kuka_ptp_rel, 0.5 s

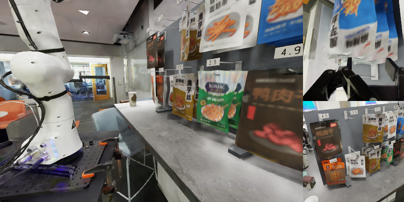R joints 4 -6 -16 -93 -26 138 28, 670 -192 654, 69 -42 -59, 50 86 -2, 60. Camera 316 -531 291, 13 97 -19, 99 -14 -3

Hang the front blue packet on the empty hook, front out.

PTP_REL {A1 -0.11, A2 2.72, A3 -1.32, A4 -1.12, A5 -0.31, A6 3.49, A7 1.06}
GRIP(59.9)
